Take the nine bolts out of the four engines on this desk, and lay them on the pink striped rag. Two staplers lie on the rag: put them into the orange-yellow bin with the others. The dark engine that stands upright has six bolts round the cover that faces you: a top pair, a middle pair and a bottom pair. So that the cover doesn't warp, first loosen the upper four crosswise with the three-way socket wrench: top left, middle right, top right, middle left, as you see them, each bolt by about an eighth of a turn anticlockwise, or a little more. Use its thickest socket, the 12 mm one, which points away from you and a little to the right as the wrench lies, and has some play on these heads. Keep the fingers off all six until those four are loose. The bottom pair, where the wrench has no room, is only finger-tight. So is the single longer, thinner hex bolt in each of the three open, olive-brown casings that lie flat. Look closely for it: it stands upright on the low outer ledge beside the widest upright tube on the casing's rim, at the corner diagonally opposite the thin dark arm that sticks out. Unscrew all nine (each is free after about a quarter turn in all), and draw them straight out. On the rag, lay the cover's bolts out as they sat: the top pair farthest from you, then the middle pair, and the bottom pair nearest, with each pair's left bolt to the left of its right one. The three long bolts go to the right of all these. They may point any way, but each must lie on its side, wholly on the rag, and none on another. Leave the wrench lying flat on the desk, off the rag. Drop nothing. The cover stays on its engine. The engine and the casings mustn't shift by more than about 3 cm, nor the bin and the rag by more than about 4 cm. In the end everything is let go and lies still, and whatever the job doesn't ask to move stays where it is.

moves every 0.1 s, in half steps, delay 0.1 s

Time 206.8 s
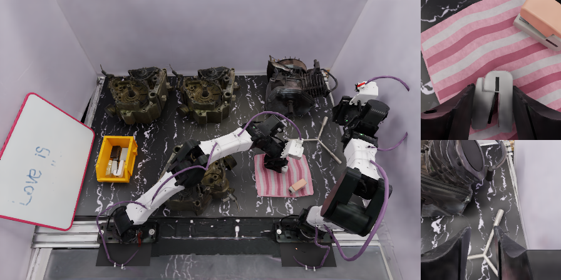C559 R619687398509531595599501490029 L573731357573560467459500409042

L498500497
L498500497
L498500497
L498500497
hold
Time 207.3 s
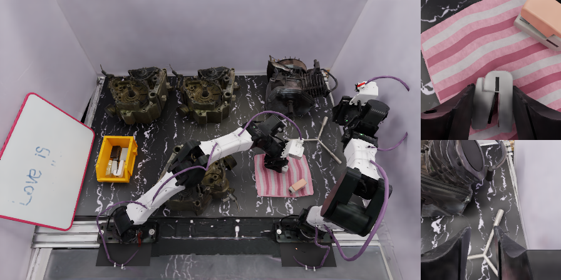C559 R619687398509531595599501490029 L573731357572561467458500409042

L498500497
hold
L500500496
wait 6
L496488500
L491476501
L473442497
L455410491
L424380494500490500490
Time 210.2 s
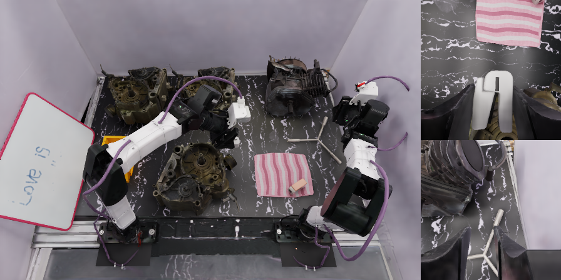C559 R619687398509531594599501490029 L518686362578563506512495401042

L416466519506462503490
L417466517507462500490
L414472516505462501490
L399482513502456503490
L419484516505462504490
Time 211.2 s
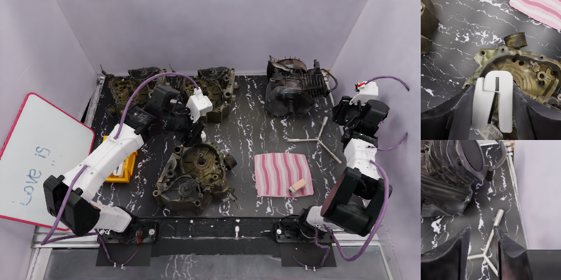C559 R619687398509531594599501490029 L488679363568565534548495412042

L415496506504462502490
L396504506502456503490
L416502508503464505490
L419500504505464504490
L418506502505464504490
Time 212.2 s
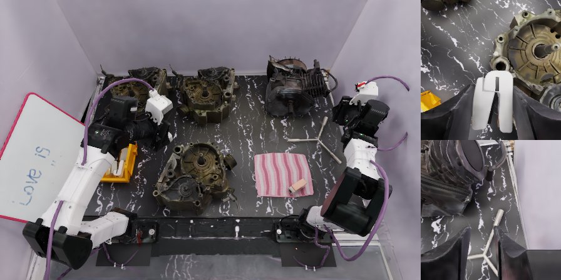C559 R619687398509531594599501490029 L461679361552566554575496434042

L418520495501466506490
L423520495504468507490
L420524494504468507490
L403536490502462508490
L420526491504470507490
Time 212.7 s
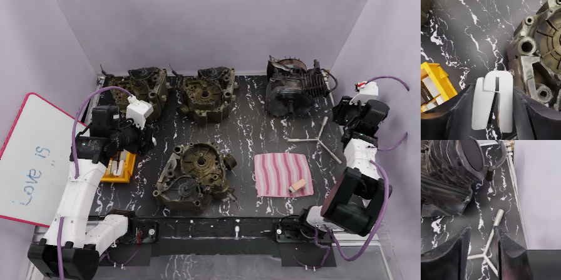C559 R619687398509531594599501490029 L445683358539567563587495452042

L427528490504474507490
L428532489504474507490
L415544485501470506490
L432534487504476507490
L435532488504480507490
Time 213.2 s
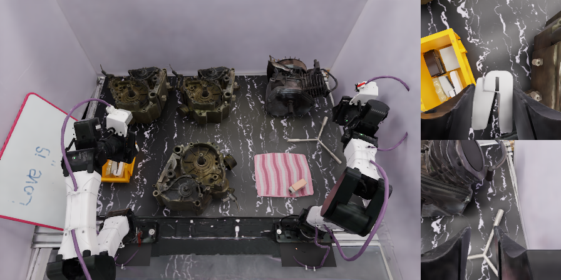C559 R619687398509531594599501490029 L430689354524569569596496471042

L435536485504480507490
L423542483503476505490
L434536486504480507490
L444530491504484507490
L455526494507490508490
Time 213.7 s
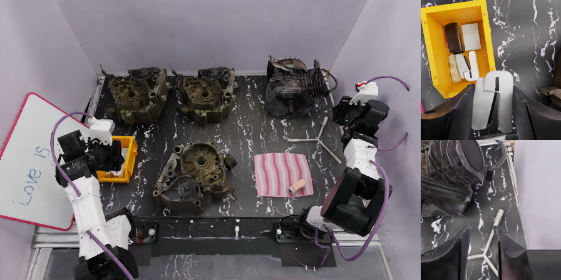C559 R619687398509531594599501490029 L419696350513570570599496485042

L453524495507488508490
L452520498507488508490
L460514503508492509490
L464510505508494509490
L472508507508496509490
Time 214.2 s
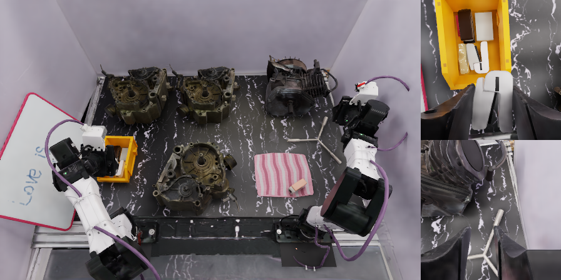C559 R619687398509531594599501490029 L413700347508570571600496492042

L474508506507496508490
L474508506507494508490
L471510506507494508490
L470510504505492509490
L473508505505494509490
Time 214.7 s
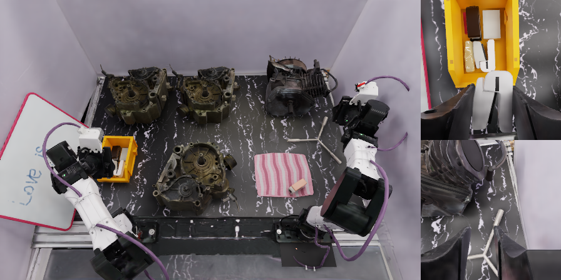C559 R619687398509531594599501490029 L410701347506570572600497496042

L478504506505496509490
L481504507507498508490
L485504506507498508490
L486504508506498506490
L486502508504498507490
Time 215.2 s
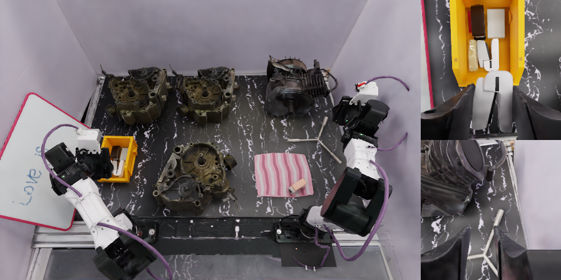C559 R619687398509531594599501490029 L409702346505569572600497497042

L486502508504498507490
L488500507504498507490
L490502503503498505490
L492500502
L494500501
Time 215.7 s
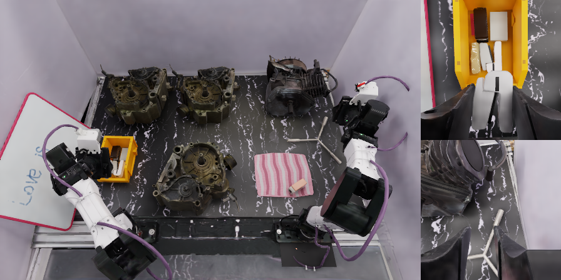C559 R619687398509531594599501490029 L408702348503568573600499497042

hold
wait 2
L498502497
L498502497
hold
hold
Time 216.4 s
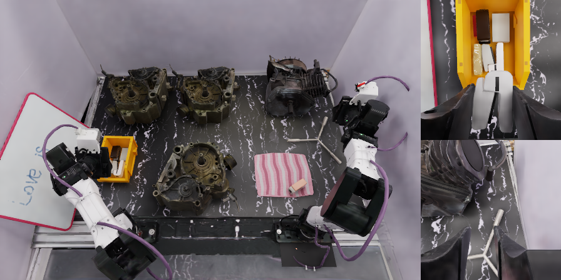C559 R619687398509531594599501490029 L408702348502568574600500497042

hold
hold
L503508505
L504516514502502499490
L505536532504502500490
L505552548509500499490
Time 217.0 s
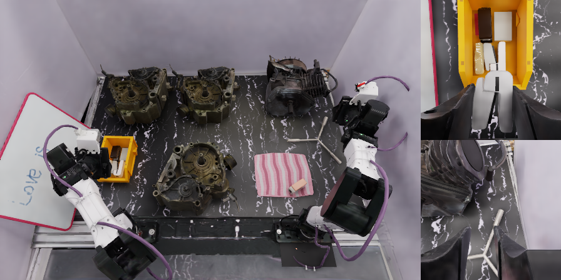C559 R619687398509531594599501490029 L407704348502568573600501497042

L504558558512500500490
L497552558512496500490
L489528548513494502490
L487518540514494504490
L489514532514496504490
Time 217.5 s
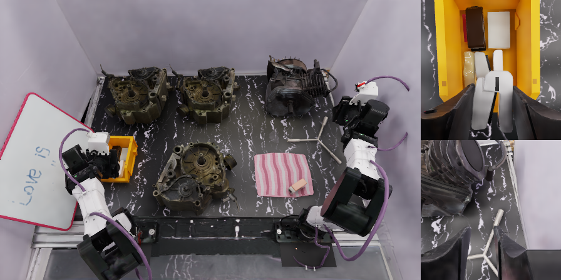C559 R619687398509531594599501490029 L409717354504568573600498497042

L495518526511498503490
L498514520508500502490
L500512516507500500490
L499508514507500500490
L501512513
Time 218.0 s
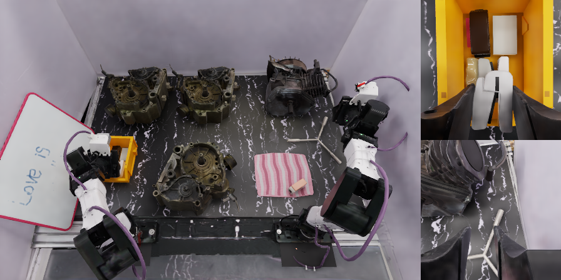C559 R619687398509531594599501490029 L408721356502566575600500497042

L503510512
L503510512
L502510511
L504514507
L506510506
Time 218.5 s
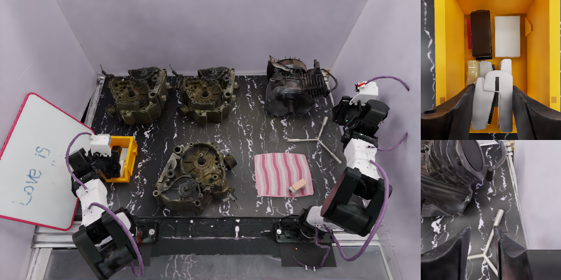C559 R619687398509531594599501490029 L407723357502565576600501497042

L508506505
L508504505
L506504503
L506504503
L506504503
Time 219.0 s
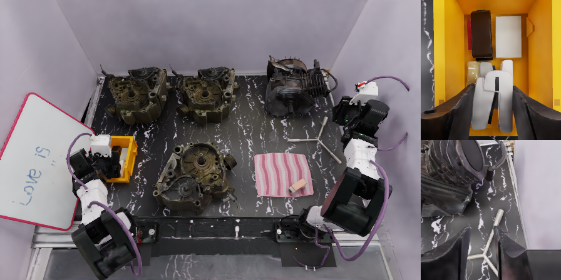C559 R619687398509531594599501490029 L407724357501565576600501497042

L506502503
L506502503
L504500502
hold
hold
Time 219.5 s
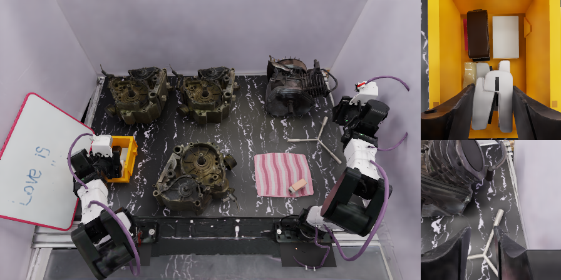C559 R619687398509531594599501490029 L408724357502565576600500497042

hold
L498496501501500502514
L498498501501500502510
L500498500501500502509
hold
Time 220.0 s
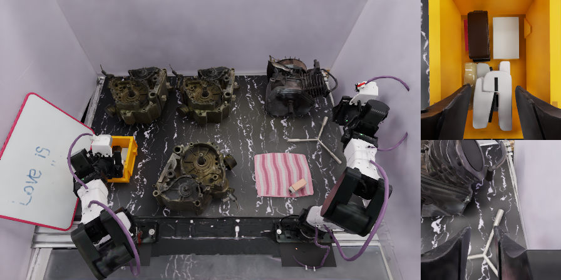C559 R619687398509531594599501490029 L408724358502564577600500497052

hold
hold
hold
hold
L501490497
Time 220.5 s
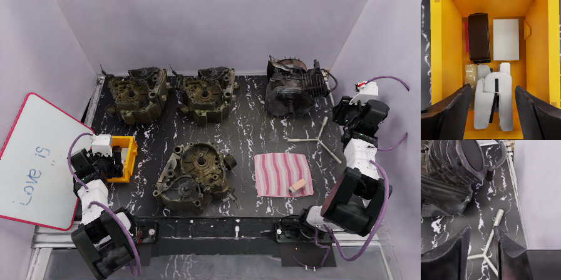C559 R619687398509531594599501490029 L408724358502564577600501497052

L500476496
L501436495
L501396495
L535372496498508501500
L573376489495516499500
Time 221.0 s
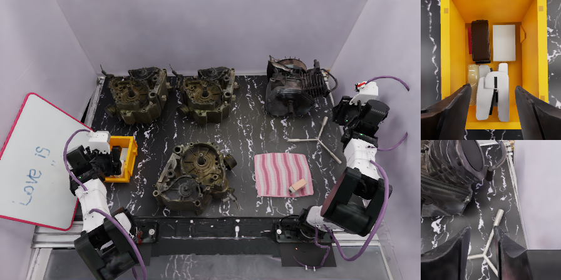C559 R619687398509531594599501490029 L408711359501561579600503496052

L599418479488522495500
L597450471482518492500
L582466470481512495500
L556474476482506497500
L555466484488506500500
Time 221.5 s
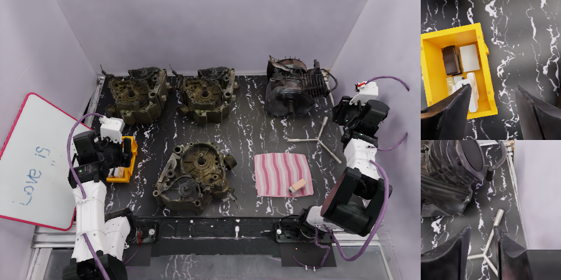C559 R619687398509531594599501490029 L428697357517563576597502477052

L555460486491504501500
L566454489492508502500
L553458492494506501500
L549462492494502501500
L553466492492502502500
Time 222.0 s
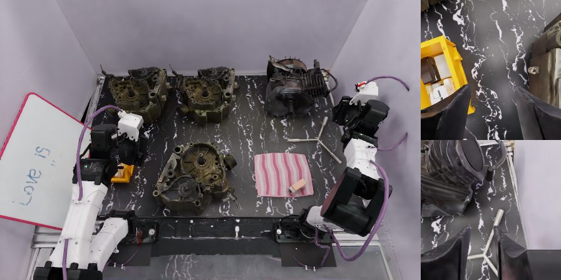C559 R619687398509531594599501490029 L441691356525565572594501466052

L566462489492506502500
L556464492497506502500
L550466494497502502500
L553470492497500502500
L567464491497504502500
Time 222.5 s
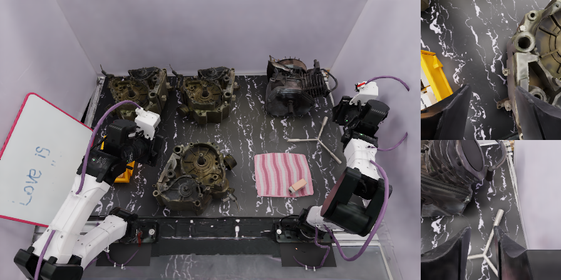C559 R619687398509531594599501490029 L455686353531567567590501457052

L558468496498504501500
L554474496498500504500
L557476494499500503500
L568470490499504503500
L560470492
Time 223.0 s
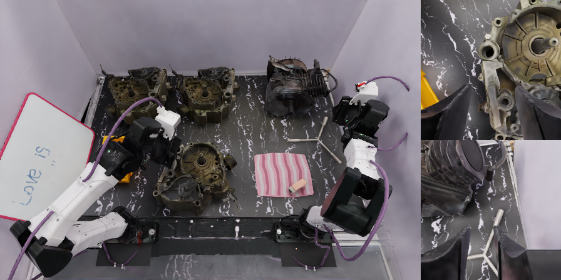C559 R619687398509531594599501490029 L471684350538570561585501447052

L558474496501500502500
L561478494501500502500
L573478489501504502500
L560478492
L560478495503502501500
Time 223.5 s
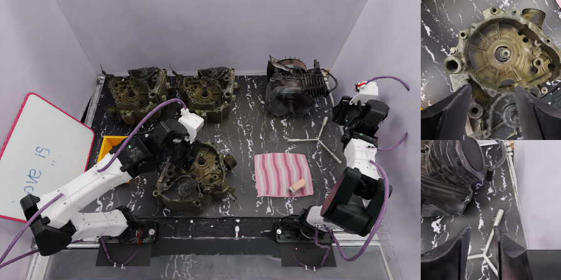C559 R619687398509531594599501490029 L486682346542571556580501440052

L565476496503502501500
L578476494503506501500
L569480494
L567484495503504501500
L570484496503504498500
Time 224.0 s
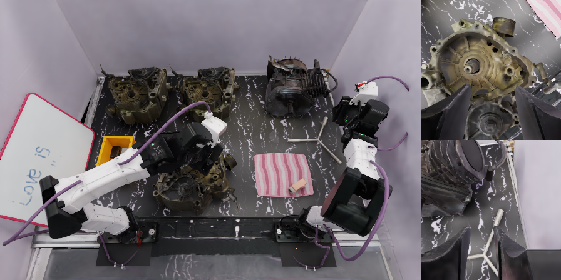C559 R619687398509531594599501490029 L500681343545573552575501434052

L583484495503506498500
L572486497503504498500
L576490499503504498500
L579490500504504495500
L590492498506506494500
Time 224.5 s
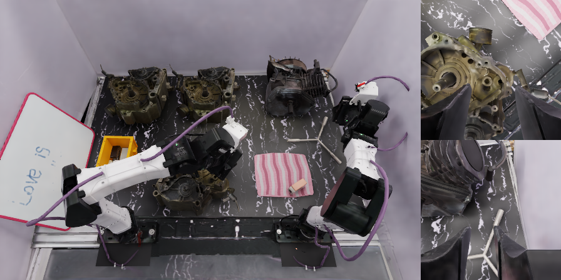C559 R619687398509531594599501490029 L513683339547574548571501429052

L579492500506504494500
L579500500504504495500
L580502502506504494500
L591506500505504492500
L579504500506504494500
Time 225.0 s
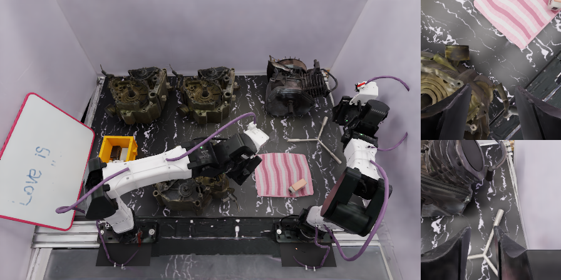C559 R619687398509531594599501490029 L528687336550575544565501424052

L580510502506504494500
L581512503505504492500
L590516503505504492500
L576514504503504494500
L577522501503504494500
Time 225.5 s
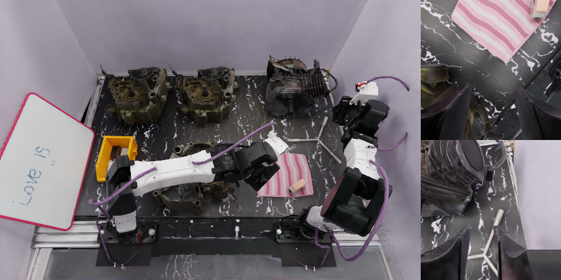C559 R619687398509531594599501490029 L541694334551575541562501421052

L576524499503504494500
L585530498504506491500
L575524497502506492500
L573530498503506494500
L576530499502506492500
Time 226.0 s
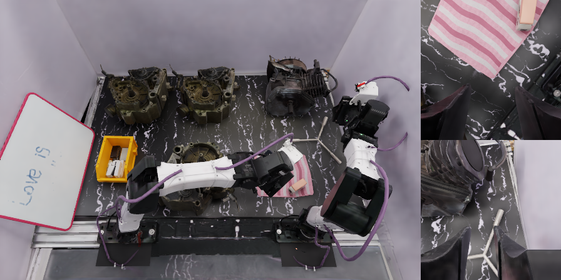C559 R619687398509531594599501490029 L552704332552576539559501419052

L585534498504506491500
L573532498502506492500
L566532498501506495500
L560522499501504495500
L559512502502504492500
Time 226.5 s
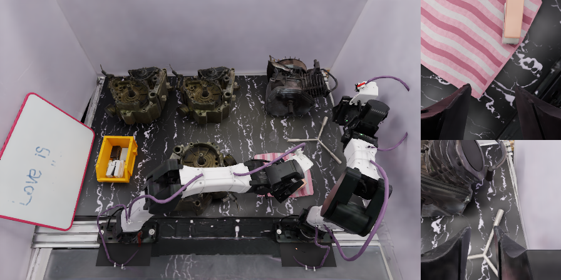C559 R619687398509531594599501490029 L563713331553576537557501418052

L554512501502504492500
L544512500503504494500
L538508501503504494500
L532500502503504494500
L530496503503504494500
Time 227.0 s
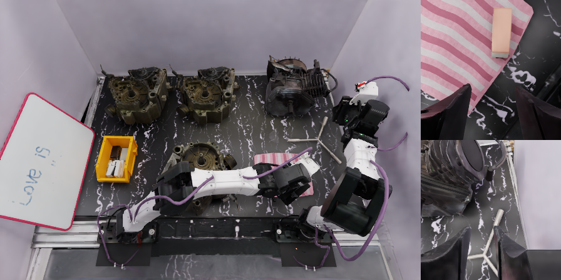C559 R619687398509531594599501490029 L568718330554576536555500417052

L530494503503504494500
L533498504503504494500
L532502502
L529504502
L523500503
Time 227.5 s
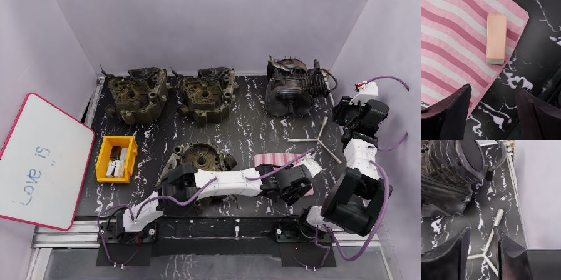C559 R619687398509531594599501490029 L571719330555575536555499416052

L518494503
L517490506
L517488506
L516490504
L515490505
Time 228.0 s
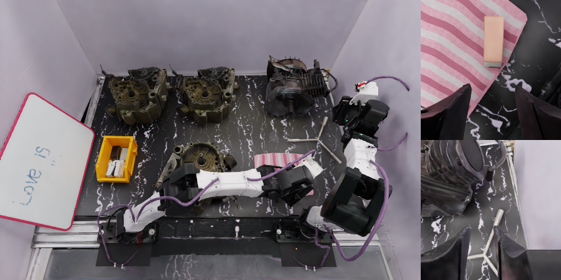C559 R619687398509531594599501490029 L572719330556574536554499416052

L509496504
hold
hold
hold
hold
